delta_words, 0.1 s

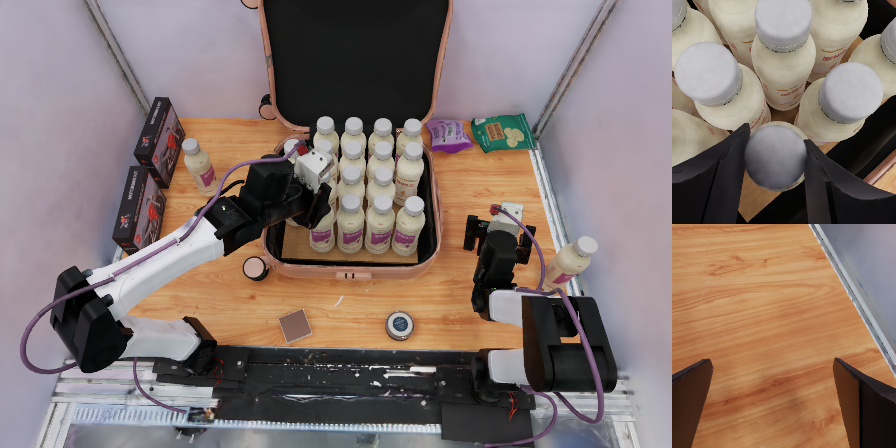R 373 869 495, 40 24 88, 91 -20 -36, 87. L -44 732 494, 61 48 63, 71 1 -70, 39. Camera 961, -1 86 51, 100 2 0

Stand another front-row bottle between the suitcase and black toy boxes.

R right 0 L up 35 tipaway 2 tipright 2 close 15
